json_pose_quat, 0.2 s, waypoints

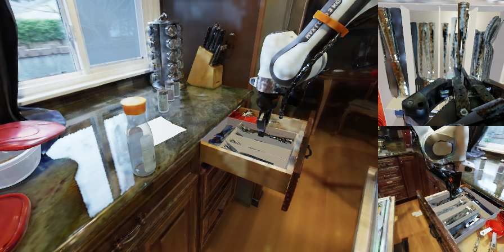R 436 -37 -43, -2 -1 -100, -18 98 0, 6. Camera 201 606 326, 61 -63 -47, -72 -69 0
{"arm": {"position": [0.436, -0.037, -0.043], "rotation": [0.012, 0.091, -0.996, 0.002], "gripper": 0.006}}

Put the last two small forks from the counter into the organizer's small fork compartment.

{"arm": {"position": [0.443, -0.035, -0.069], "rotation": [0.003, 0.087, -0.996, -0.002], "gripper": 0.000}}
